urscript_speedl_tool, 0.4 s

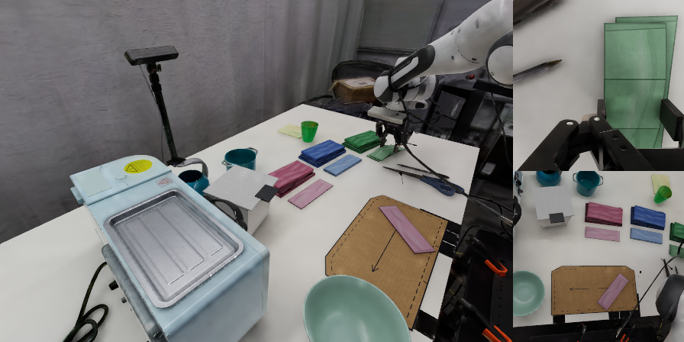R 539 489 917, 5 100 -2, -54 5 84, 55. Camera 523, 0 55 84, 100 0 0

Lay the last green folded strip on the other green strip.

speedl(in_tool([0.000, 0.000, -0.001, 0.00, -0.01, -0.01]), a=5)
rq_move(211)
